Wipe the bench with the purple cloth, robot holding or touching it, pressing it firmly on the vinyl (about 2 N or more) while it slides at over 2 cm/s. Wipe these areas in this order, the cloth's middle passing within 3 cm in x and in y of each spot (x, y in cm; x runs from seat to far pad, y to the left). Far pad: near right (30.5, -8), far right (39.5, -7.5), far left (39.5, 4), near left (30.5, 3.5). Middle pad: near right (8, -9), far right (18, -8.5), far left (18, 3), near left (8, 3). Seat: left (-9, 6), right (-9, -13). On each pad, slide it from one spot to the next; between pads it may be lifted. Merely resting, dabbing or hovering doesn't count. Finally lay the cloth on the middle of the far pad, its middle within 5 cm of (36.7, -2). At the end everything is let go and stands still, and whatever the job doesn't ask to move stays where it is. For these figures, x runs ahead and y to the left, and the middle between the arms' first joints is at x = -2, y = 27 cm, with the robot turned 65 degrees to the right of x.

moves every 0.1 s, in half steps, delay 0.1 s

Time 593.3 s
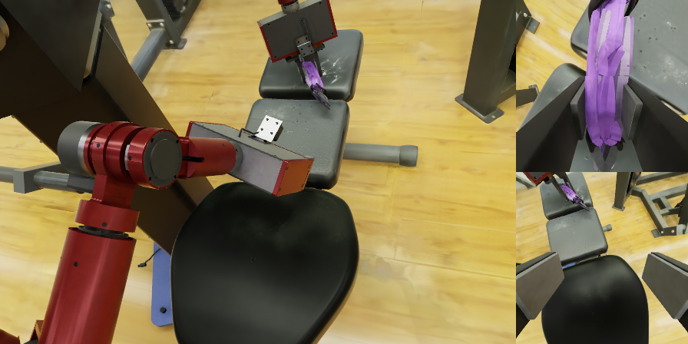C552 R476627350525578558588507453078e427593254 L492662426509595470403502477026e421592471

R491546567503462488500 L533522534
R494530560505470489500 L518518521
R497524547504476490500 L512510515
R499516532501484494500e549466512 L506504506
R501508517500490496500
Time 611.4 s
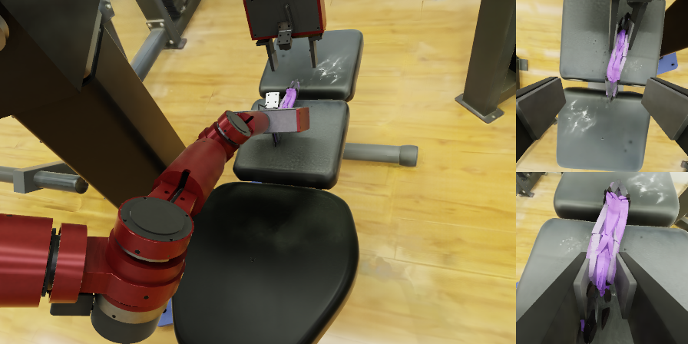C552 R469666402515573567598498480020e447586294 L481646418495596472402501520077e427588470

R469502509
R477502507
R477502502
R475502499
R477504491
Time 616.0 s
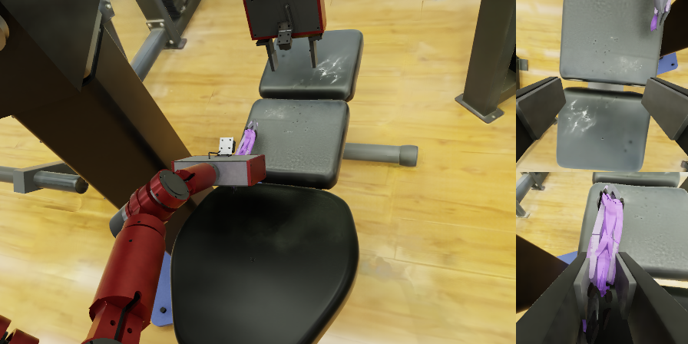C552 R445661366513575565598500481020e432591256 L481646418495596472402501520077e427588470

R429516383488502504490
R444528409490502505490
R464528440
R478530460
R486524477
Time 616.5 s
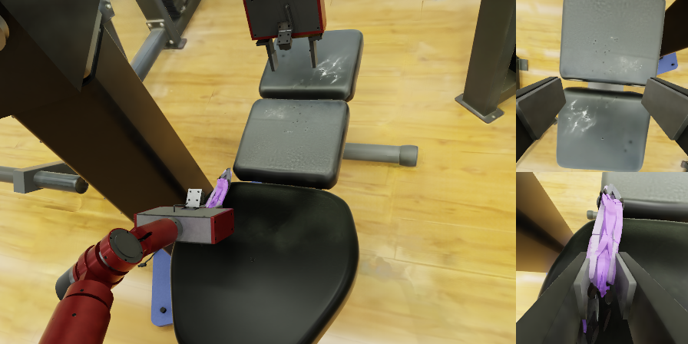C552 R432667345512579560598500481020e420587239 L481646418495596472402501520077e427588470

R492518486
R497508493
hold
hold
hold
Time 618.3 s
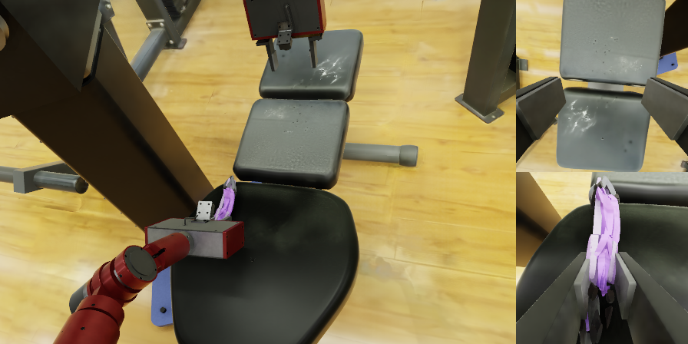C552 R437669342511579561598501480020e422585237 L481646418495596472402501520077e427588470

R531500488
R531500488
R529502487
R529502487
R531502488
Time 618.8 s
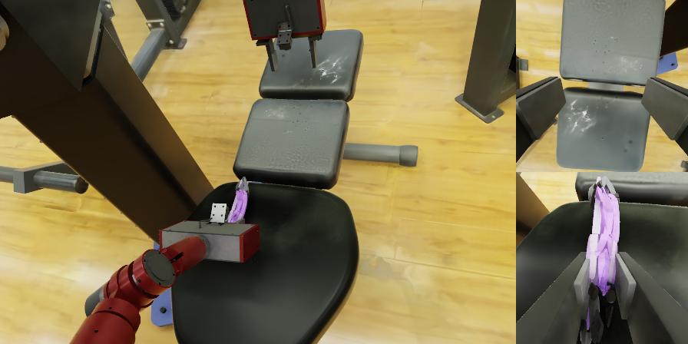C552 R444669339511579561598501480020e426583236 L481646418495596472402501520077e427588470

R521502492
R520500491
R525500490
R531502488
R531502488
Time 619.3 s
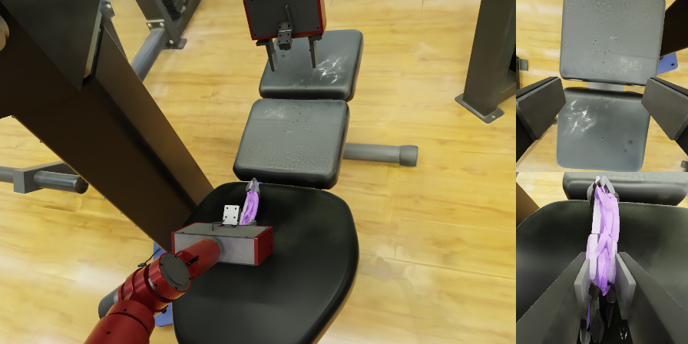C552 R450669337511579561598501480020e431580236 L481646418495596472402501520077e427588470

R529502487
R529502487
R531500488
R522500490
R522502490
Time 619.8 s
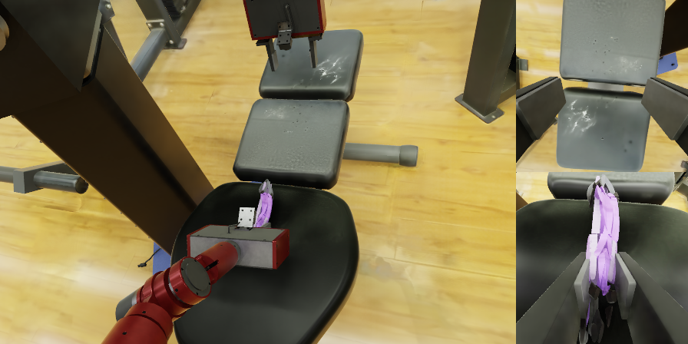C552 R457669335512579560598501480020e435577236 L481646418495596472402501520077e427588470

R526502488
R529500487
R531500488
R531502488
R531502488
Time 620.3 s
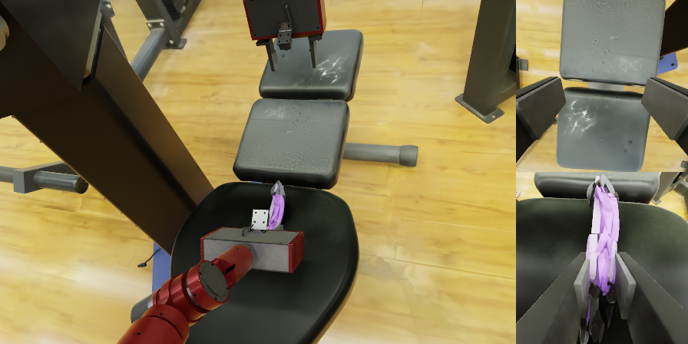C552 R463669333511579561598501480020e439575236 L481646418495596472402501520077e427588470

R529500487
R521500489
R522502490
R526502488
R529500487
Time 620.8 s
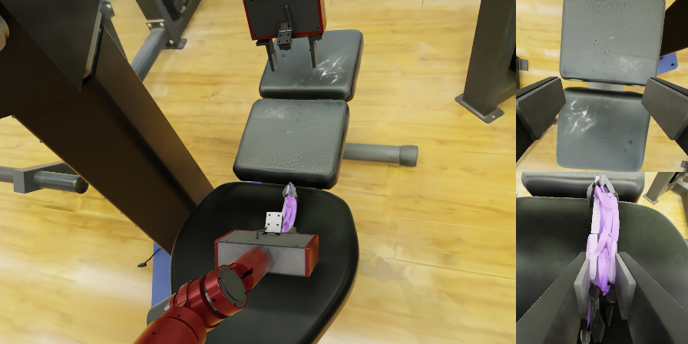C552 R469669331511579561598501480020e443572237 L481646418495596472402501520077e427588470

R528500489
R525500490
R524500491
R521502492
R519502493
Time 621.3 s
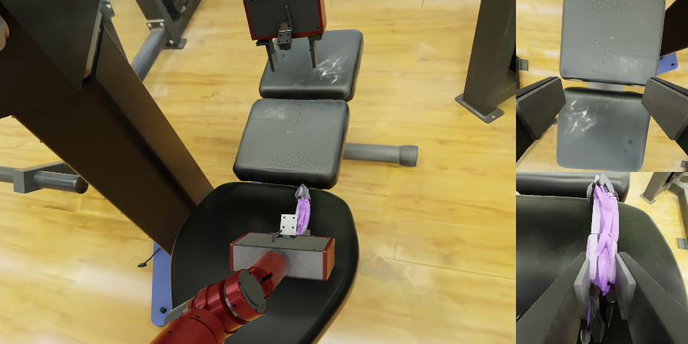C552 R475669329511579561598501480020e447569238 L481646418495596472402501520077e427588470

R517500492
R514500492
R513494494
R512486496
R509474496
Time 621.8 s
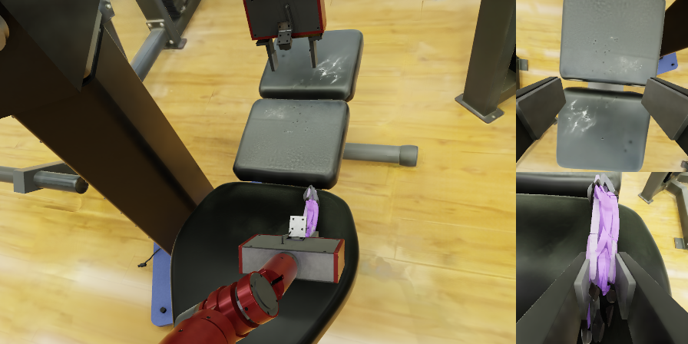C552 R479668327512579560598500480020e450566238 L481646418495596472402501520077e427588470

R507466497
R506478499
R504494500
R500502500
R500504500
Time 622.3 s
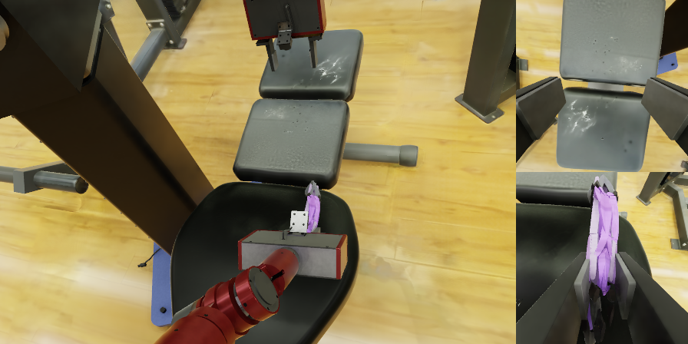C552 R479664327512579560598500480020e451563237 L481646418495596472402501520077e427588470

R500500500
R500500500
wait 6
R501496510
R499492521
R498484546
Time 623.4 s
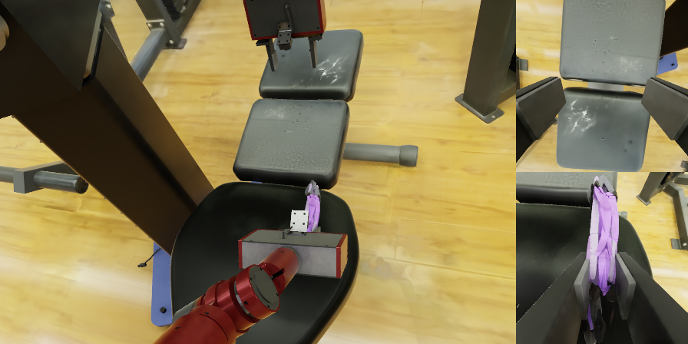C552 R479664329512579560598500480020e452564240 L481646418495596472402501520077e427588470

R498480567
R496480606506500499490
R491480636507500497490
R483486649507498500490
R484490655510498499490
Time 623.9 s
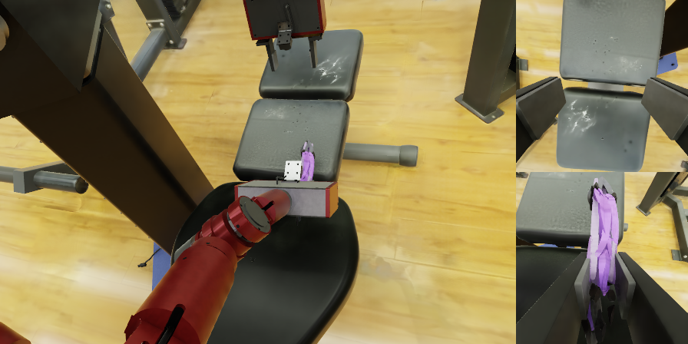C552 R479659357514577562598500479019e456570256 L481646418495596472402501520077e427588470

R486492659508498498490
R485492660508498498490
R491490640507498497490e489526616 L499508497
R493492613506498499490 L498516492
R499494584 L495532485
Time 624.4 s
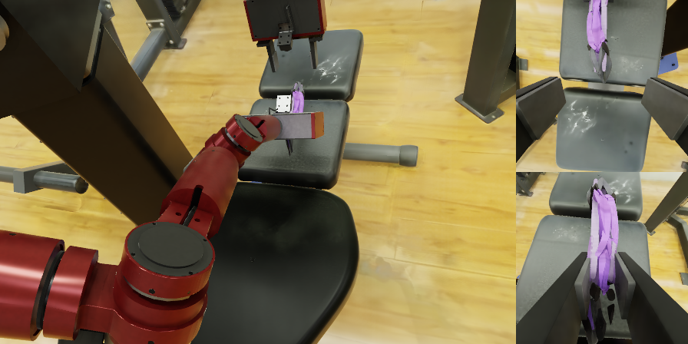C552 R478657394515573567598499479019e457577284 L481648417495596472402501520077e426588470

R503496560 L494548480
R505496538 L493546481
R503496525 L495538485
R503498511 L496524491
L498514496
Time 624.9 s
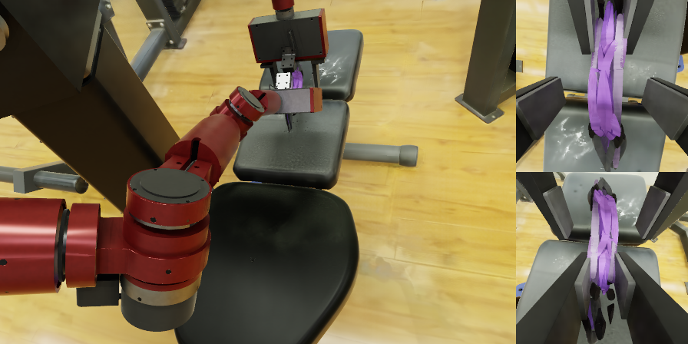C552 R478657404515573567598499480019e457576295 L480658413495596472402501520077e426588467

L499508497
hold
hold
hold
L500500500500500500460
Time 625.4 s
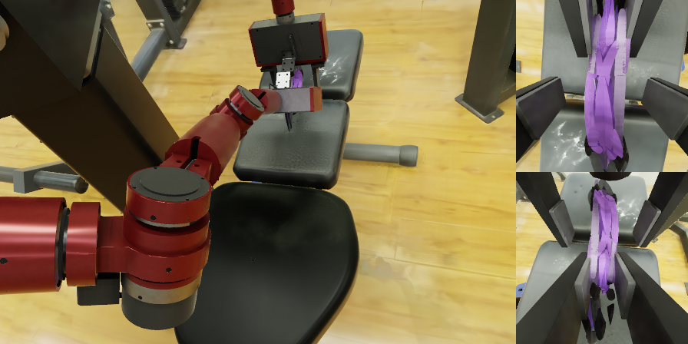C552 R479657404515573567598499480019e457576296 L480659413495596472402501520077e426588467

L500500500500500500460
L500500500500500500460
L500500500500500500460
L500500500500500500471
L500500500500500500479
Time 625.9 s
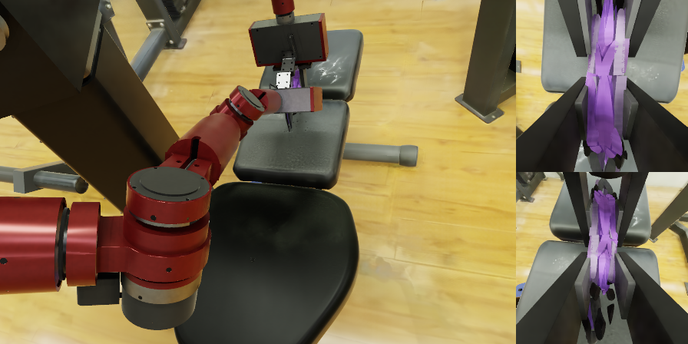C552 R479657404515573567598499480019e457576296 L480659413495596472402501520021e426588467

L500500500500500500480
L500500500500500500480
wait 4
R498500499500500500540
R498498499500500500540
R499496497499500502540
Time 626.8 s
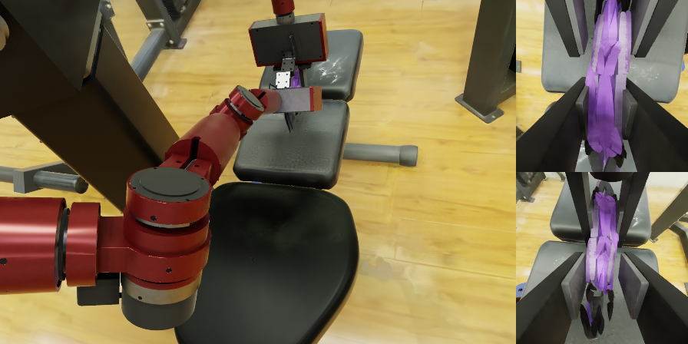C552 R478657404515573567598499480051e457576295 L480659413495596472402501520021e426588467

R500496496499500502526
R499490490500500500510 L504498512
R498484485 L508498521
R495472474 L517500548497500501490
R494462464e505504447 L525498570
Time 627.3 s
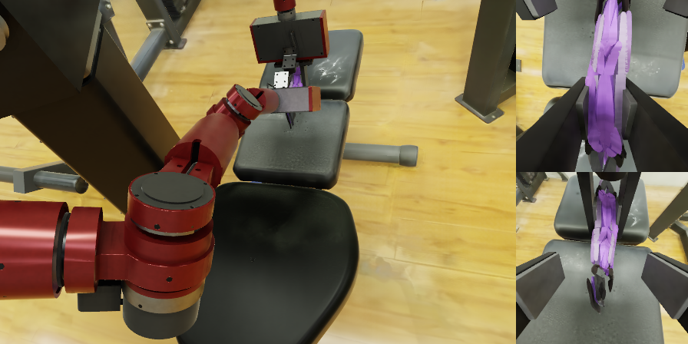C552 R477653400514573567598499480077e459574290 L482659418494595471402501521021e427587471

R493450451e506500430 L539498604
R487438445 L546498627
R492446448 L544506619
R496456457 L536510598500498500490
R496470472e494502464 L524512567
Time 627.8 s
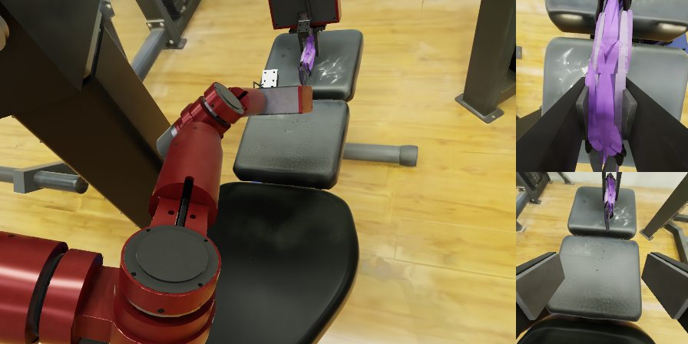C552 R474639388514573567598500480077e461573275 L492660446494595470402501521021e431585483

R500482481e490510478 L516514543
R497492493 L507512523
L504508512
L503504507
hold
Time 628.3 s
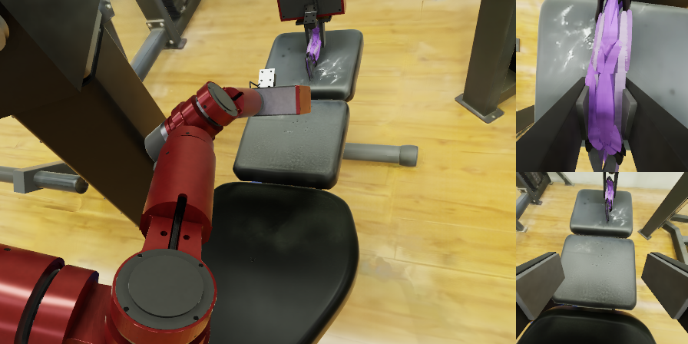C552 R475637385514573567598500480077e460573271 L494662452494595470402501520021e433582487

hold
hold
hold
L500498500500500500540
L500498500500500500540
L499496502500500500540
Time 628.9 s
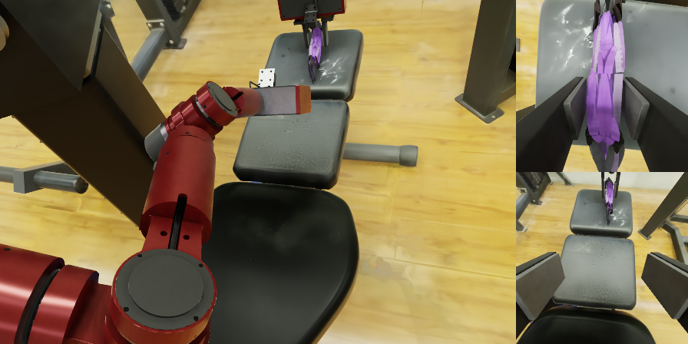C552 R475637385514573567598500480077e460573271 L494662452494595470402501520052e433582487

L501494503500500500526
L502488504500500500509
L501480506
L503466511
L503458514
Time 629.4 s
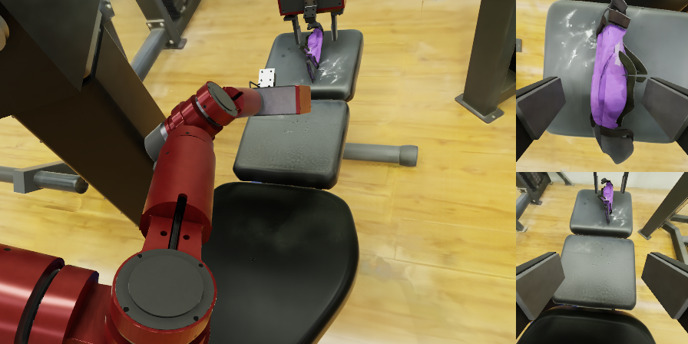C552 R475637385514573567598500480077e460573271 L494657454494595470402500521078e433582489

L504446517
L505436519
L507446519
L505456515
L504470509
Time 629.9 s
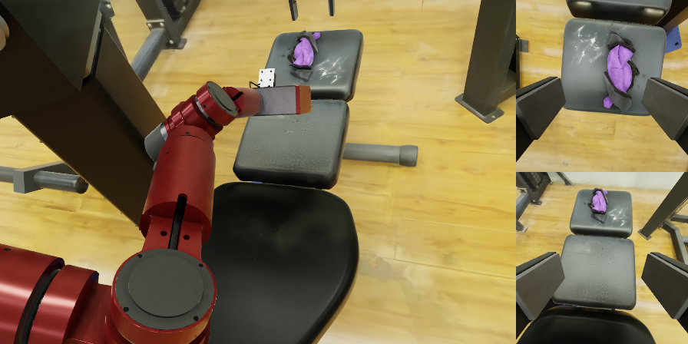C552 R475637385514573567598500480077e460573271 L495643458494595470402500521078e433581492

L503484507
L501492503
hold
hold
hold
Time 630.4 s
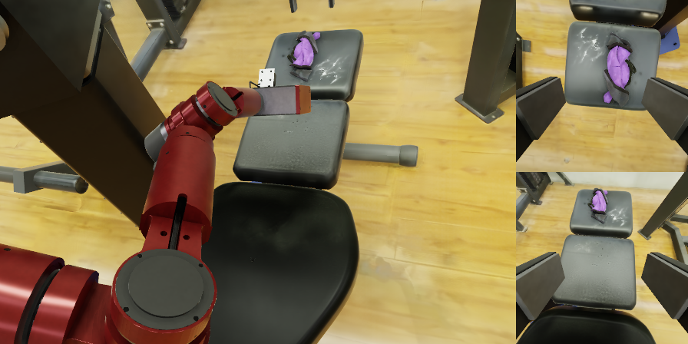C552 R475637385514573567598500480077e460573271 L495641459494595470402501521078e434580493

hold
hold
hold
hold
hold
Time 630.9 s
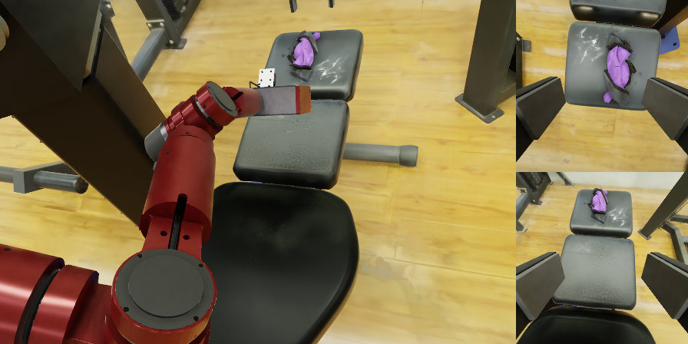C552 R475637385514573567598500480077e460573271 L495641459494595470402501520078e434580493

hold
hold
hold
hold
hold
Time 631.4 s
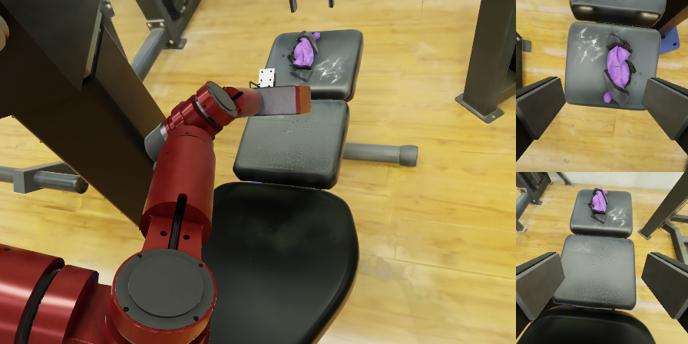C552 R475637385514573567598500480077e460573271 L495641459494595470402501520078e434580493

done
